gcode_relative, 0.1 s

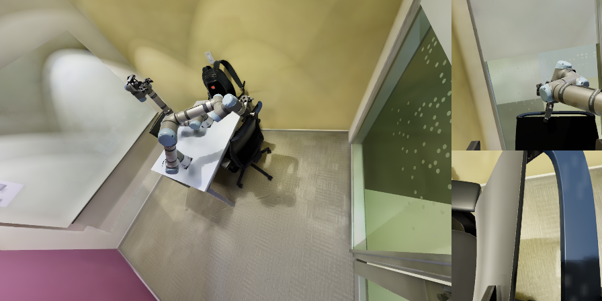R 715 126 262, 6 41 -91, 99 -12 1, 74. L -92 104 684, 99 9 -14, 7 -98 -16, 87. Camera 1160 -546 978, -56 37 -74, 82 39 -42

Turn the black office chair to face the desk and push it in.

T1 G91 G1 X-2.6 Y4.8 Z-0.2 A0.1 B0.0 C0.4 S74.2
